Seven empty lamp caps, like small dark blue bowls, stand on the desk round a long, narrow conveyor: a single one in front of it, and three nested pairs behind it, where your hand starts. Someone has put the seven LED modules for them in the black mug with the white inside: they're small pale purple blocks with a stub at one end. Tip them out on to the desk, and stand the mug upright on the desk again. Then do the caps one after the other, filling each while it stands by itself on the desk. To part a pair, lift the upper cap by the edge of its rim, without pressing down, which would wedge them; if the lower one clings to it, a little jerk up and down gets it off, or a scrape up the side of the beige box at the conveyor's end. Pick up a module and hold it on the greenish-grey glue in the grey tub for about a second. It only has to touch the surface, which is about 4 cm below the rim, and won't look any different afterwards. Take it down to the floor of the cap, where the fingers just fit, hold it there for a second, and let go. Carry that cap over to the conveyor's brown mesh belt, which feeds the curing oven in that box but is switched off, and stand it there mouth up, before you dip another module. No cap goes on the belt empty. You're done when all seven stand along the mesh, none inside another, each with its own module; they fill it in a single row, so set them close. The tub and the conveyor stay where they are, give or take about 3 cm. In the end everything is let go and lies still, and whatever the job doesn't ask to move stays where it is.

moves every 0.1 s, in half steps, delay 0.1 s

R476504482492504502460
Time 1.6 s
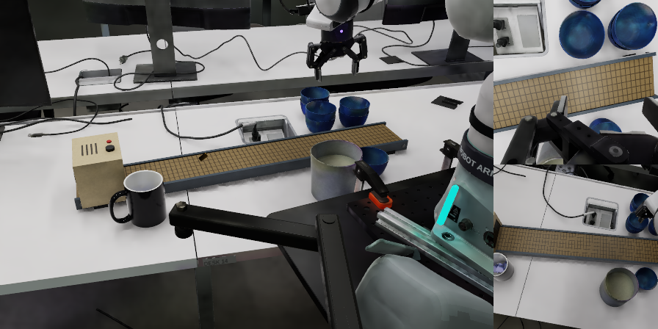C533 R556616539512598515598486512086e577473451

R450508464487508504460
R429510447481512505460
R442506458483512505460
R440506459483514505467e502506506
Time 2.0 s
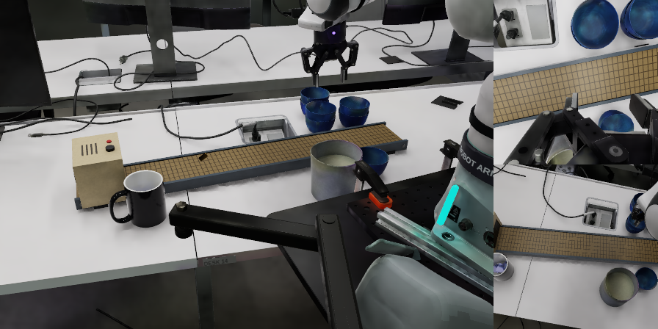C533 R549617534510599509599489511057e576473451

R440508459481516505477e503510510
R431508455479518506487
R446508470483514505500
R444508470481514505500
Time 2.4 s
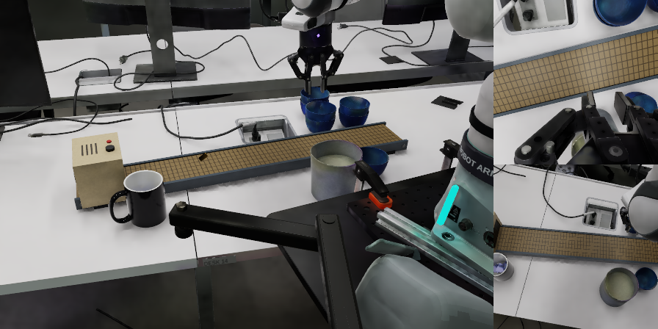C533 R541618527508600501599492507029e575473451

R438510466479516506500
R428512458477518508500
R442508471483514507500
R441508469481514505500
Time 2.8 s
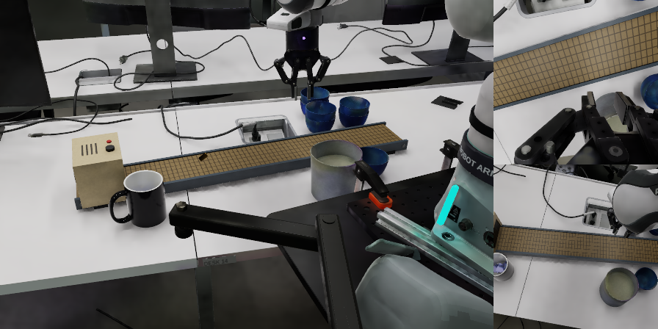C533 R530619519505599490600495501029e573474452

R438508466479516506500
R426510459477518507500
R440508471481514505500
R437508468481514505500
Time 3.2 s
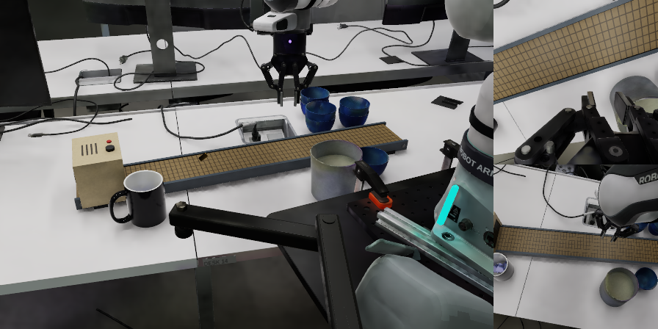C533 R522621512501598481600498495029e572476454

R432510465479514506500
R422510458477516507500
R437508468483514505500
R432508467481514505500
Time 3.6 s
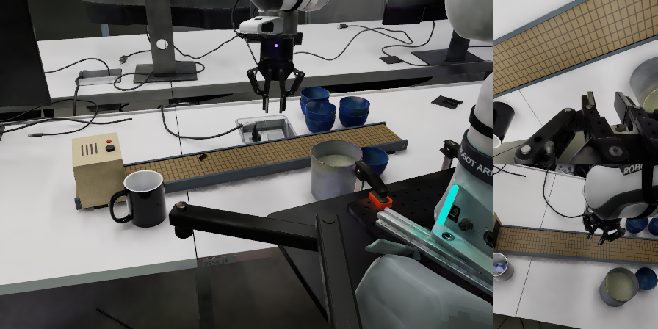C533 R512622505496596472599501489029e571479456

R429508464479514506500
R419508456475516507500
R435506469480512504500
R432508467480514504500
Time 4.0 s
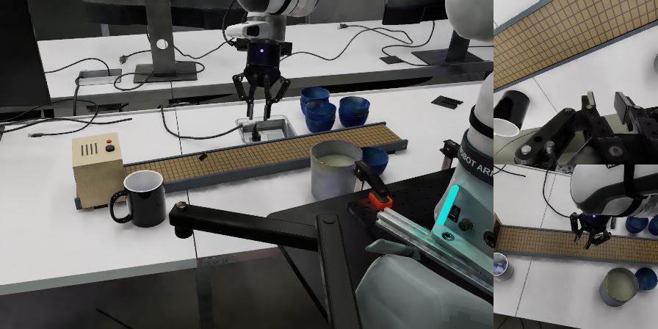C533 R503623498492593464599502483029e569482458

R428508464478514504500
R419506456477516507500
R435506469481512505500
R432506467481514505500
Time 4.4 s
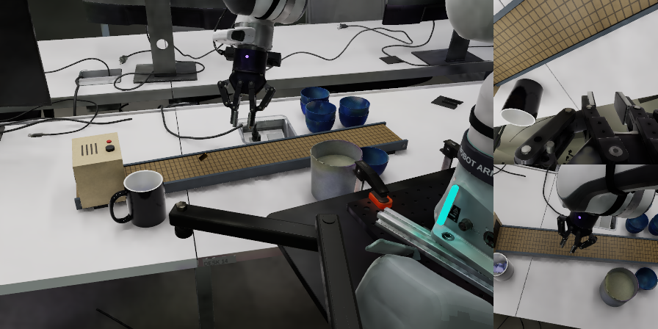C533 R495625493488589457597503478029e567486459

R429506464478514504500
R419506456474516505500
R435506469481512505500
R431506468479512506500
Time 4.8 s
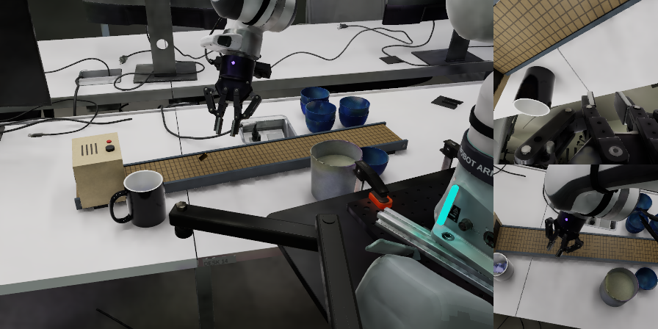C533 R484626485482584449596503471029e565490461

R428506464479514506500
R417506457475516507500
R433506469480512504500
R430506466478512504500
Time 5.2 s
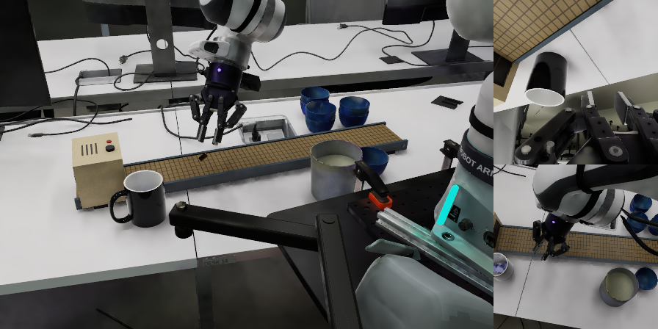C533 R476627479476579444594504466029e563495463

R426506465478514504500
R420504460477514507500
R433504469481512505500
R439506474483510505500
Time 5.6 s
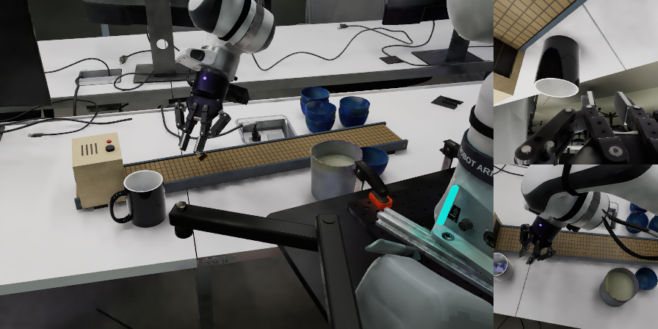C533 R466628471470572437591502460029e561501465

R445504480485510504500
R449502483485510504500
R454502486487508504500
R460502491488508503500
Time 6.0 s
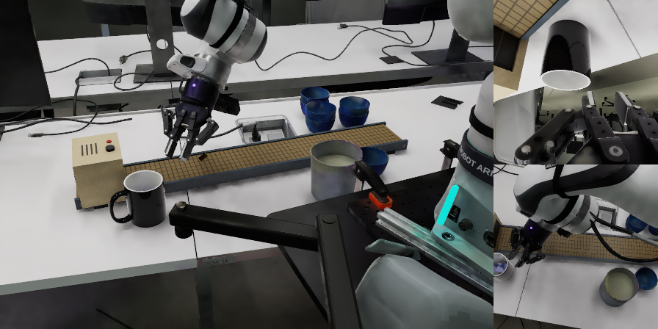C533 R459629466466567434590502456029e559505466

R465500493490506503500
R467500495492506502500
R470500496492506500500
R470500496492506500500
